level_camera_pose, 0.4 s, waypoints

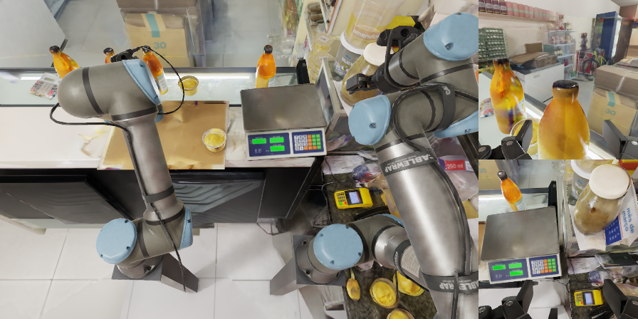R 357 532 532, 3 87 50, 100 -2 -3, 88. L -517 768 926, -64 24 73, 75 -1 66, 88. Camera 956, 1 86 51, 100 -1 0
R589633383503587550600498497088 L371692482436524573575499566088

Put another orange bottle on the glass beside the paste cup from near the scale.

L361700491435524572574500567088
